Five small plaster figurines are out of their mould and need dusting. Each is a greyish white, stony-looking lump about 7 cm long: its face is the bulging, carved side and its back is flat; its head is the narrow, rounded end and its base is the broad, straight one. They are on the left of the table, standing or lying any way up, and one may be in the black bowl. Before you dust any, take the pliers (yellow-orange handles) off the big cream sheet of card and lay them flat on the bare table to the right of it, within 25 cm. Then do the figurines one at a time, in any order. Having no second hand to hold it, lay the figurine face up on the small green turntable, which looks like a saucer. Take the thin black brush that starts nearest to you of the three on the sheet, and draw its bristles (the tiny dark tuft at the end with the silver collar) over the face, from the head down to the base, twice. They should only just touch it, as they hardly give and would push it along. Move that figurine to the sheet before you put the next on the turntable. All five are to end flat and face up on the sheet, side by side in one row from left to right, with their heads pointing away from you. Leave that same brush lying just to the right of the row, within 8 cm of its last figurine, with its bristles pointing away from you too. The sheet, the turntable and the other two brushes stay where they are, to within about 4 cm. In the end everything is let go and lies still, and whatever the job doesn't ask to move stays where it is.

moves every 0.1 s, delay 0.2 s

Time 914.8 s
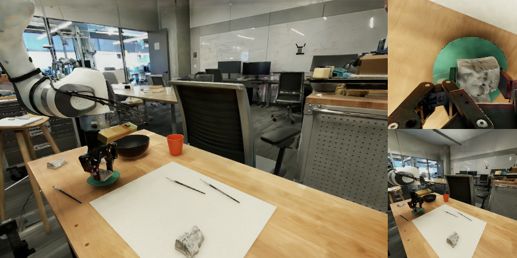C518 R421591397497600499463498407050e395438326

R503501504503500498490
R503501504503500498490
R503501504502500498490
R503501503502500498490
R503502502502500498519
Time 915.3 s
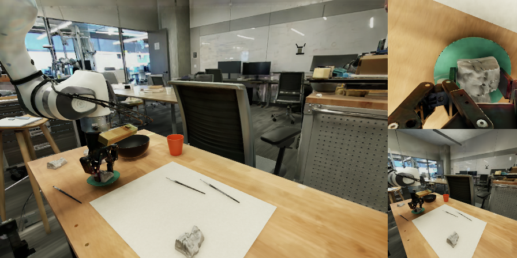C518 R421591398498600500463499407050e396439327

R502502501501499499519
R500501499500500499519
R499501498500500499512
R499485498
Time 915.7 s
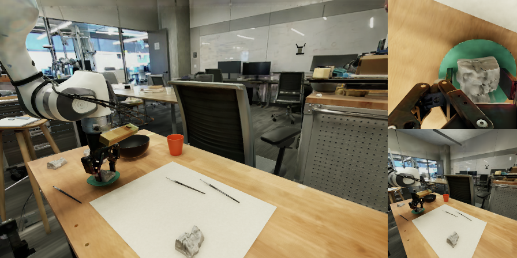C518 R422592398499600501463501407065e396439327

R499470498
R499455497
R498444495
R487448484498503501500
